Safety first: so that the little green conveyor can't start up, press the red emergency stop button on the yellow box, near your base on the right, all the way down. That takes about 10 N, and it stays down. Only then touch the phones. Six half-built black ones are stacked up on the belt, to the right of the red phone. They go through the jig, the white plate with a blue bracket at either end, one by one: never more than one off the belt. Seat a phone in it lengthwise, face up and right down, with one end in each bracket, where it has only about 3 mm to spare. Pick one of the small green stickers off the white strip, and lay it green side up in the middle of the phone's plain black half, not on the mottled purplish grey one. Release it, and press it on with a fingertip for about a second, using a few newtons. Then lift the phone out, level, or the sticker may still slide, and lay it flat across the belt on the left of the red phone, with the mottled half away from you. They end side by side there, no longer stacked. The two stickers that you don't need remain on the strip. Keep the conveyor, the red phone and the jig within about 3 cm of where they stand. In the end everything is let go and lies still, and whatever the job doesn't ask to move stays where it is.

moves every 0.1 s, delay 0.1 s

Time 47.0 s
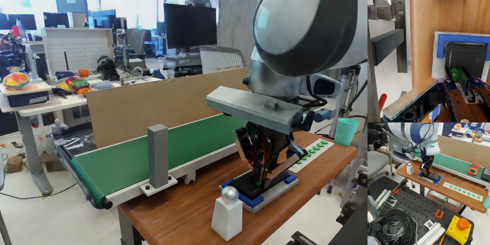C522 R539570343500600501435500576016e581416284

R490490500499505500490
R493494500499504500490
R496498500499503499490
R498500499499503499490
R498502499499503499490
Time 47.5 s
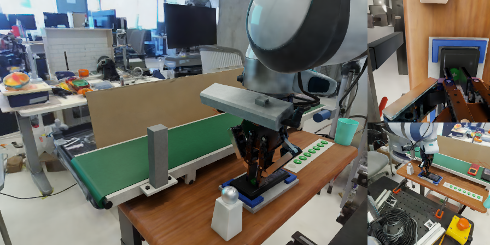C522 R537570343500600501437500577016e581416284

R497500499
R496498499
R497498499
R497498499
R497498499
R497498498
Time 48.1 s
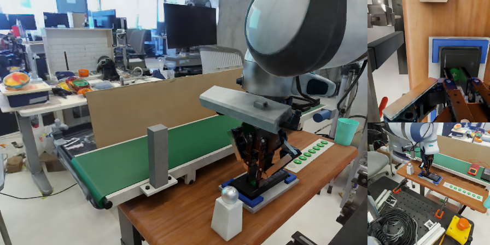C522 R537570343501600501438500578016e580416284

R498498498
R499498499
hold
hold
hold
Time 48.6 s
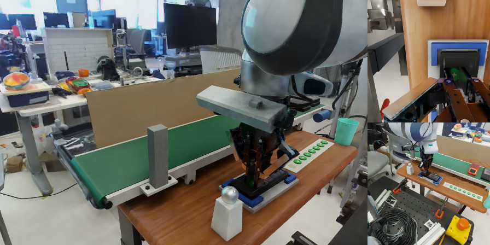C522 R536570343501600500439501579016e580416284

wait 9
R497499500
R494499501
R492499502
R493500501
R496501501
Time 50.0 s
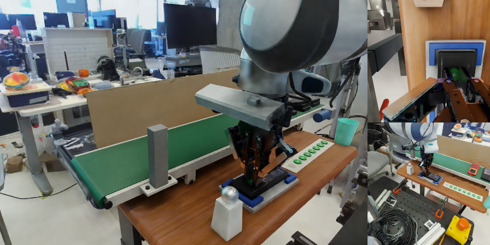C522 R535569344501600500439500579016e580416284

R498502500
R499503500
R499503500
R499503500
R499503500
R499503500
R499503501
R499502501
R499502501
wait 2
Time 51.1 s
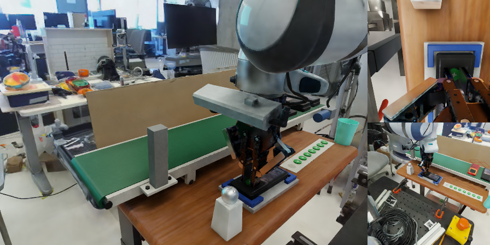C522 R534570344501600500439501579016e579417284

hold
R499500500500501500514
R499501500500500500513
R500501500500500500513
hold
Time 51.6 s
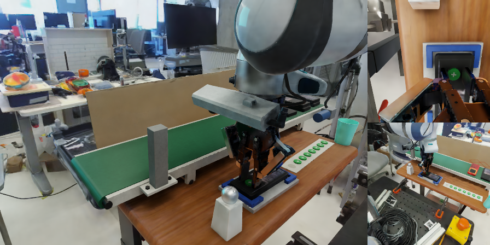C522 R534570344501600500439501579029e579417284

R501494499
R501488498
R501487499
R501486500
R502488500500500500471
R504491500500500500471
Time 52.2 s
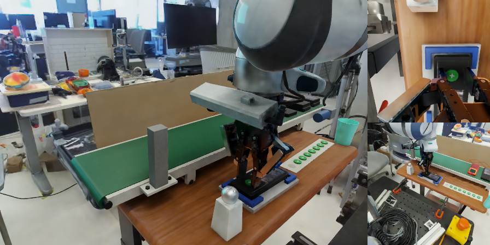C522 R533569344500600500439500580026e579417284

R504496500500499500475
R504499500500499500485
R504499500500499500495
R504502500
R504504500
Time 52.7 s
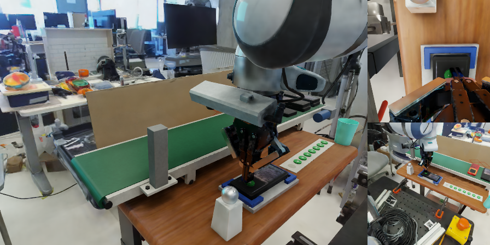C522 R533569344500600500439500580001e579417283

R504505499
R504507499
R502505499
R502503500
R502503500
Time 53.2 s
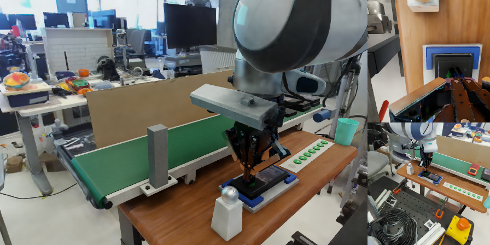C522 R534570343501600500440501580001e579417284

R502503500
R502503500
R502503500
R502503500
R502503500
R503503500
R503503499
R503503499
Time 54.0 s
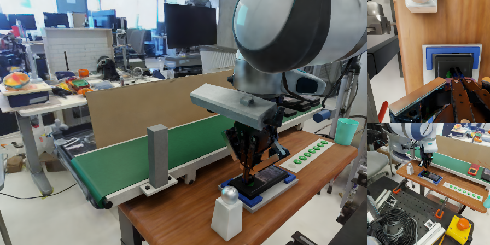C522 R533570344500600500440500580001e579417284

R503503499
R503503499
R502503499
R501503499
R501503499
R501503499
R501503499
R501503499
R501496499
R500489500
R507489505
R514490510
R521493516500499499540
R527495520500499499540
R524495516500499499540
R518496510500499499540
R511495503500499499540
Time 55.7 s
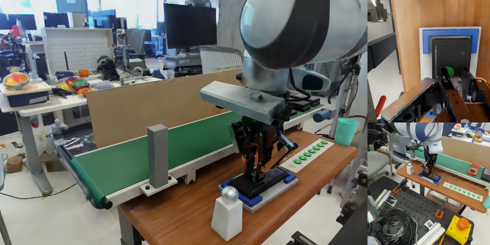C522 R539570349500600500440500580032e580417286

R506495500501499500540
R505495500501499500535
R504494500501499500526
R504498500501499500517
R503503500501499500507
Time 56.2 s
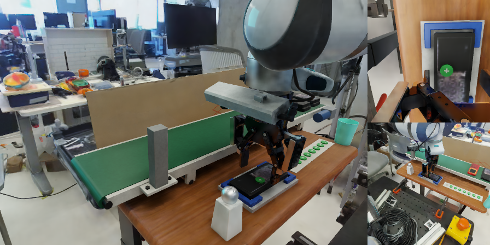C522 R540570349501600500440500580077e581417287

R502506500
R501508500
R500509500
R499509500
R498507500
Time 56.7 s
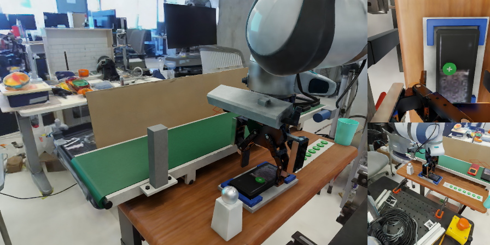C522 R541572349501600501439500579077e580417287

R497505500
R497504500
R496503501
R497503501
R498502501
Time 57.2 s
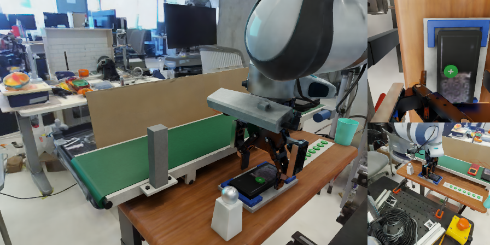C522 R540573348501600501439500580077e579418287

R499501502
R499500502
R499500502
R498500502
R498500501
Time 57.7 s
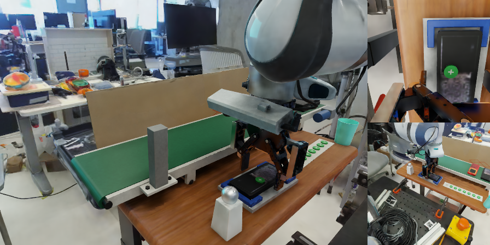C522 R541573349501600501440500580077e579418288

hold
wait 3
R500490499
R500480499
R501472499
R502466498
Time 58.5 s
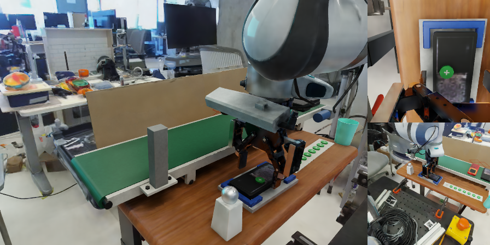C522 R539571350500600501439499579077e580418287

R503468490499500499460
R503473482499501499460
R505485481499501498460
R508495482499502498466
R510503487499502497475
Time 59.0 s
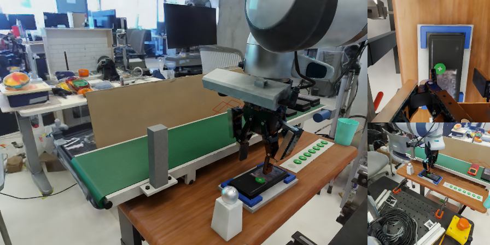C522 R537565348499600501438498578044e583414285

R511508491499502498485
R509511493499502498495
R507514494
R505513495
R503511497
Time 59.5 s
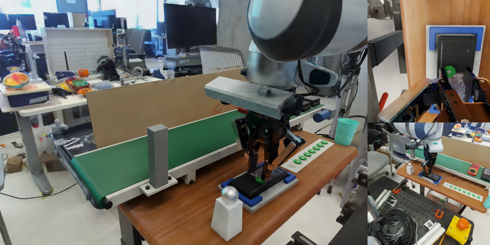C522 R539568346501600499439501579028e582415285

R502506499
R501503500
hold
hold
hold
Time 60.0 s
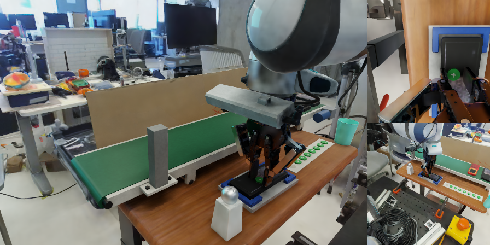C522 R540570346501600499439501579028e581416286

R500500500501501500478
R500500500501501500478
R501501499501501500481
R501501499500501500490
R501501498500501500490
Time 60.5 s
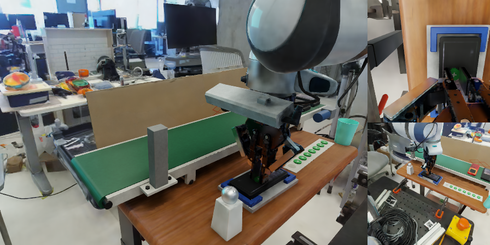C522 R539570347501600500439500579016e581416286

R501501498500501500490
R501493498
R501485498
R502480498
R502475498
R498477495
R495481492
